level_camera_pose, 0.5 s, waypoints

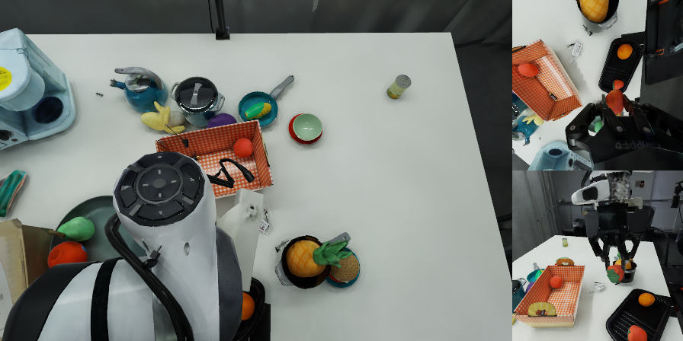R -118 562 15, -12 99 -12, -15 -14 -98, 42. Camera 782, 0 96 29, 100 0 0
R471641254488599488485486402042

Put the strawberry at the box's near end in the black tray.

R479674223500600500509500400003
